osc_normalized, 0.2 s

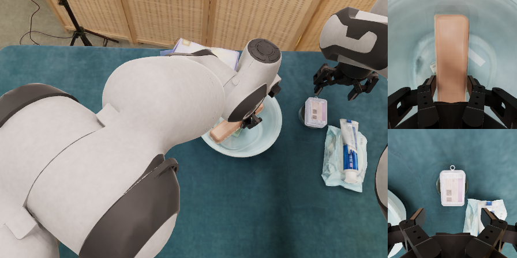R 538 -396 152, -14 2 -99, -14 -99 0, 85. L 495 -139 57, 0 1 -100, -75 -66 0, 47. Camera 130 -8 848, 38 0 -93, 4 -100 2

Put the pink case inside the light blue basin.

[0.000, 0.000, 0.000, 0.000, 0.000, 0.000, -1.00, 0.002, 0.000, -0.002, 0.004, 0.000, 0.004, -0.64]
